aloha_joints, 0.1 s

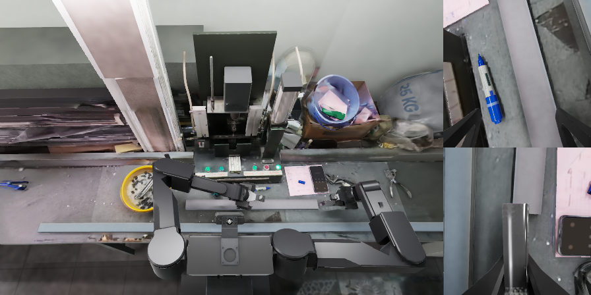R joints -56 92 69 -92 12 75 -32, 250 -509 100, 1 35 -94, 100 7 4, 18. L joints 71 -12 -99 114 52 2 -58, 280 -123 87, 12 -52 -84, -94 22 -27, 76. Camera -89 24 1266, 48 0 -88, -1 -100 0
[1.238, -0.208, -1.719, 1.991, 0.911, 0.031, -1.018, 0.76, -0.974, 1.601, 1.199, -1.614, 0.203, 1.303, -0.565, 0.18]

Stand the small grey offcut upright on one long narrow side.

[1.155, -0.286, -1.665, 2.007, 1.061, 0.115, -1.037, 0.78, -0.922, 1.637, 1.261, -1.557, 0.227, 1.224, -0.535, 0.00]
